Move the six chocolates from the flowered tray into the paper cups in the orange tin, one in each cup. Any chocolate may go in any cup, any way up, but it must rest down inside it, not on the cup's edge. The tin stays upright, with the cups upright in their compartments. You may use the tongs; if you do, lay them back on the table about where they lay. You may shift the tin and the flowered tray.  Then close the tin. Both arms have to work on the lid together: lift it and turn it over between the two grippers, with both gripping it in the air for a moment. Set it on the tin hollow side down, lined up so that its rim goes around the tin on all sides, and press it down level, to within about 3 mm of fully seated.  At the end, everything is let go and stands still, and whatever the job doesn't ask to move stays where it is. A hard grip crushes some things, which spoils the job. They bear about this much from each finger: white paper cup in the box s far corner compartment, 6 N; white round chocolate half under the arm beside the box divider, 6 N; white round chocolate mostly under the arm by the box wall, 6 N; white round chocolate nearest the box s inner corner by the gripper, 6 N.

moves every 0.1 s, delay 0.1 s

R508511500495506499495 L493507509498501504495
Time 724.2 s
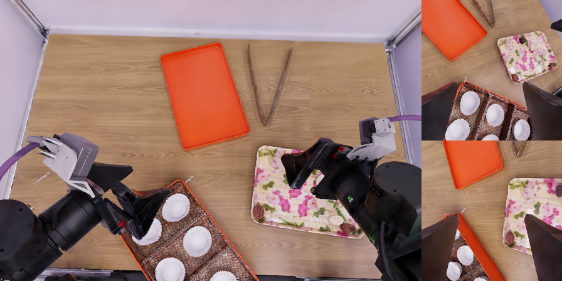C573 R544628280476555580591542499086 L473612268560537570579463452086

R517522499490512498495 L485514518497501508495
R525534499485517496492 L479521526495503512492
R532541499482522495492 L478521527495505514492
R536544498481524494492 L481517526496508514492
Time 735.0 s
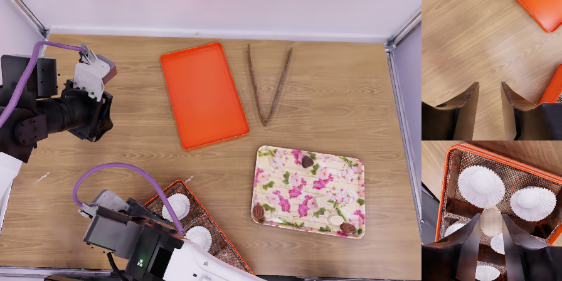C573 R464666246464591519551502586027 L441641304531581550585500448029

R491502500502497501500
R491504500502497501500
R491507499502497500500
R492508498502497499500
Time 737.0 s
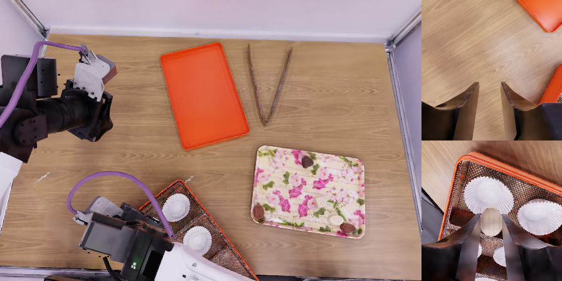C573 R460670246462591520548501588027 L441641304531581550585500448029

R500498501
R499497501
R499497501
R499498501
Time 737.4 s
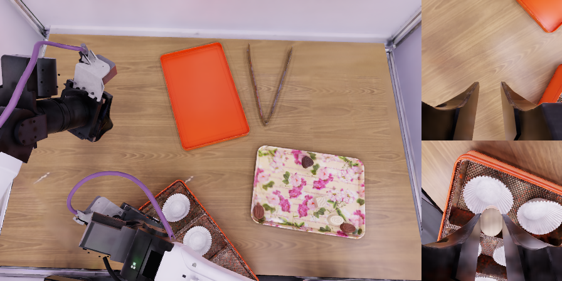C573 R460670246463591520548501588027 L441641304531581550585500448029

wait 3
R497507499
R494513500
R493519501
R493523502
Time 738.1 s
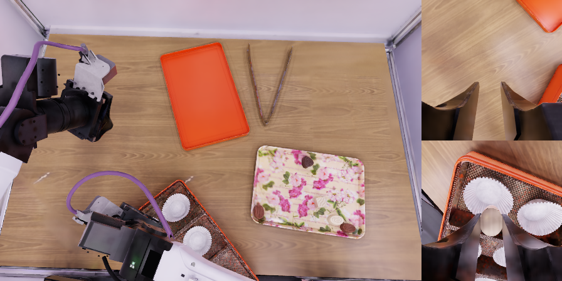C573 R460672246464591520548501588027 L441641304531581550585500448029

R493521502
R494520501
R496519501
R498519500
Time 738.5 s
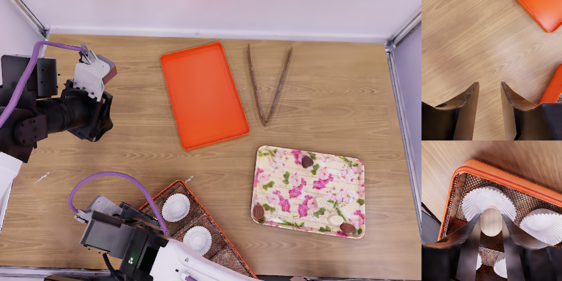C573 R458676247463591520548501588027 L441641304531581550585500448029

R499517500
R500515500
R499511500
R500509499
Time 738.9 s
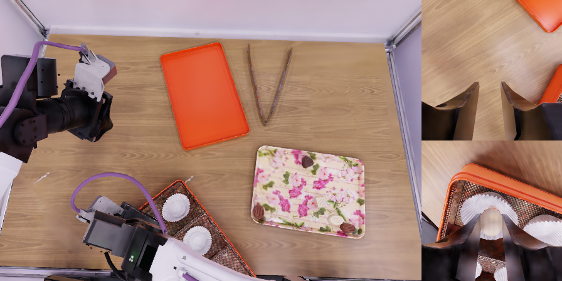C573 R457679247462590520548501588027 L441641304531581550585500448029

R501508499
R501508499
R502508499
R502507499
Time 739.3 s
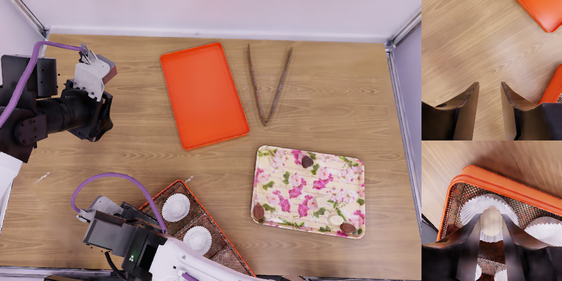C573 R457680247462590520548501587027 L441641304531581550585500448029

R501504499499500500514
R499501500499500500509
R499500500499500500506
hold
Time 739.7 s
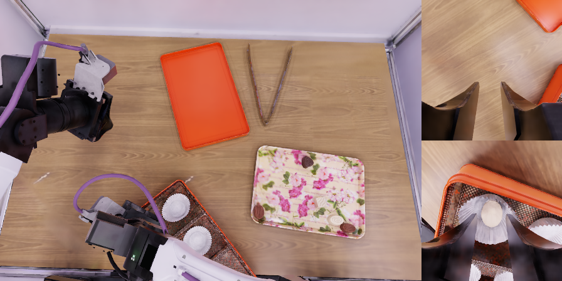C573 R458681247463591520548501587036 L441641304531581550585500448029

hold
R499497499
R499497499
R501484499
R503470499
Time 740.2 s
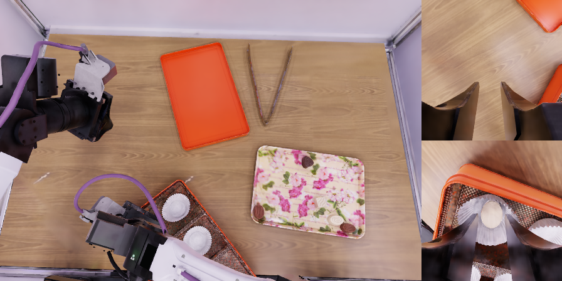C573 R458681247463591520548501588036 L441641304531581550585500448029

R505457499
R507448498
R516445498500499501507
R524442498500499501507
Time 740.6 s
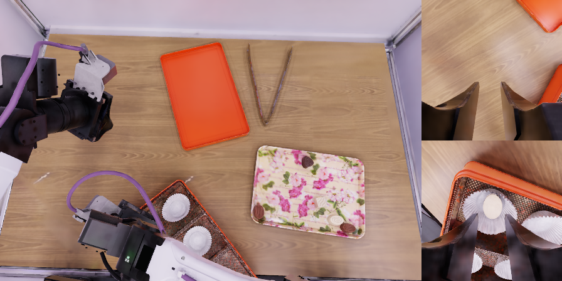C573 R458674246464591519548501588037 L441641304531581550585500448029

R536449499500498502506
R544457501501498503500
R551471501501498502500
R553483501501497501500
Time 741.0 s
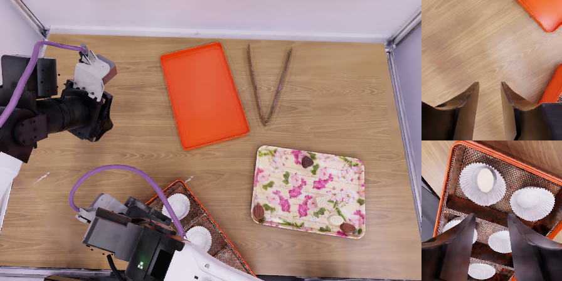C573 R469663246464591518548501588043 L441641304531581550585500448029

R548488502501496502500
R545489502501496503500
R543488503502496504500
R542486503502495504500
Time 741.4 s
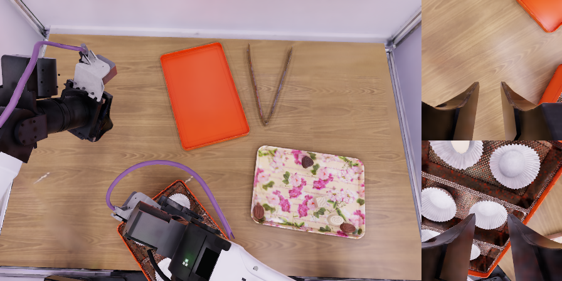C573 R485662247466592517547501588043 L441641304531581550585500448029

R542487502502495504500
R543489502502495504500
R545491501502495503500
R545492500502495503500
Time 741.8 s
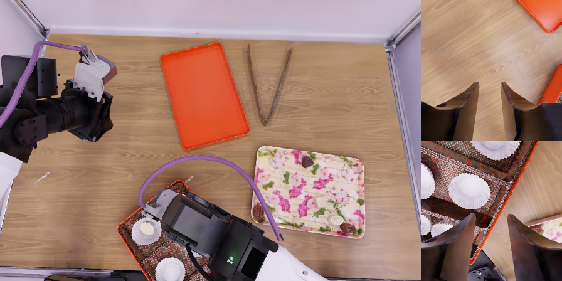C573 R499660248465592517545501589043 L441641304531581550585500448029

R545493500502495503500
R546495499501494503500
R546497498501494502500
R546499497500494501500
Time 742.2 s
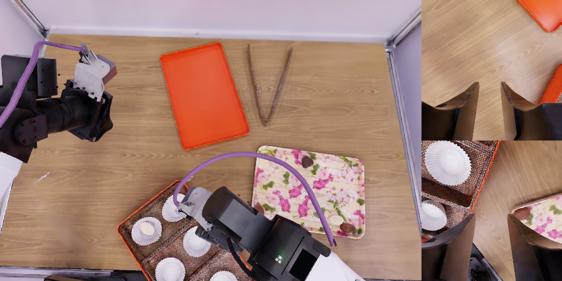C573 R513658250462591518544501590043 L441641304531581550585500448029

R547501495500493500500
R548503494499493500500
R549504493499493500500
R548505492499493500500
